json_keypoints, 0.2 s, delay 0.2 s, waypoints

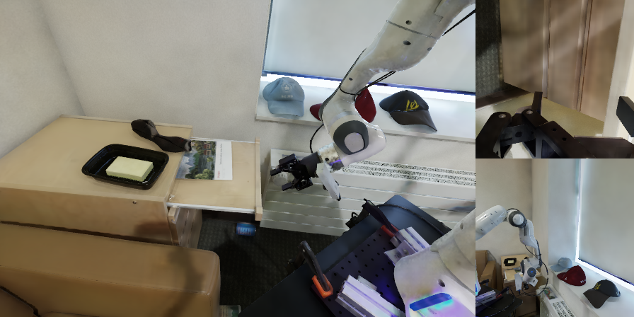R 458 -54 -60, 46 63 -62, 38 49 78, 76. Camera 81 410 506, 62 -46 -64, -55 -83 7
{"arm": {"points": [403.6, -130.6, 15.3, 439.9, -78.2, -97.1, 476.6, -30.8, -22.1]}}

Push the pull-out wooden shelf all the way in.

{"arm": {"points": [408.2, -131.1, 15.1, 445.4, -79.2, -97.4, 480.8, -30.8, -22.1]}}
